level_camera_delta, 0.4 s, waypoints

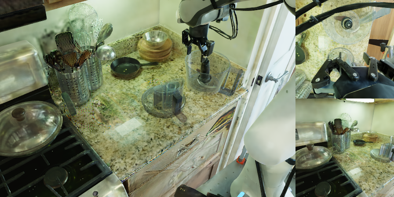R 197 572 909, 5 99 9, 68 3 -73, 70. Camera 797, 0 66 75, 100 0 0

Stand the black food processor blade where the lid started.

R543510557506486490501
